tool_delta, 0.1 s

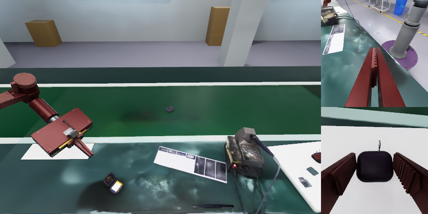R 690 571 374, -10 76 64, 99 1 15, 49. L -247 452 308, 74 47 -47, -54 1 -84, 0. Base. Camera 611, 0 63 78, 100 0 0

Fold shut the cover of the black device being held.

R500500500500500500520 L500500500 B500500500
